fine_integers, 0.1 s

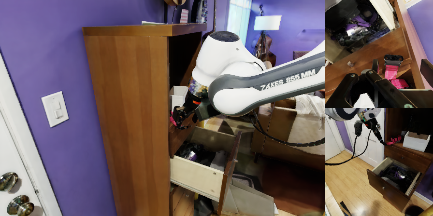R 611 -104 44, 37 -20 -91, 48 88 0, 66. Camera 334 440 388, 52 -74 -42, -82 -57 -2
61105,-10363,4380,6791,26284,-1454,6628

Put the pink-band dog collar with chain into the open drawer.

61747,-10387,4679,6874,26153,-1563,6599
